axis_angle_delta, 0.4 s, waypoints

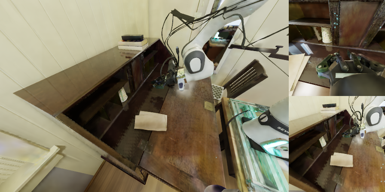R 605 -63 82, 89 19 -42, 21 -98 0, 37. Camera 413 412 454, 35 -64 -69, -90 -44 -5

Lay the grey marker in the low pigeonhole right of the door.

position: -7.5 -9.9 -0.1; rotation: -0.20 0.98 0.01 14.9; gripper: 3.7
